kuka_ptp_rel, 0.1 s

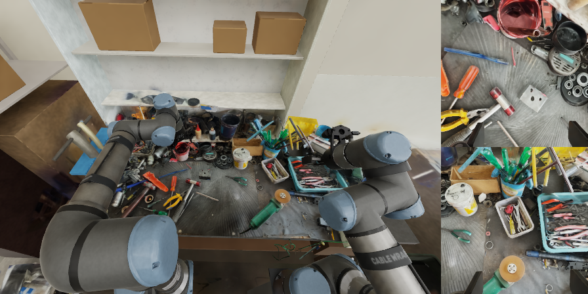R joints -71 -53 -112 -77 81 16, 375 -363 437, 50 1 -87, 0 -100 -1, 87. L joints -84 -92 -95 -75 84 -30, 557 204 314, 17 -8 -98, 57 -81 16, 87. Camera -49 12 985, 67 0 -74, 2 -100 2

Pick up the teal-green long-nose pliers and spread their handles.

L: PTP_REL {A1 -2.97, A2 -2.93, A3 1.40, A4 0.65, A5 1.15, A6 -5.32}
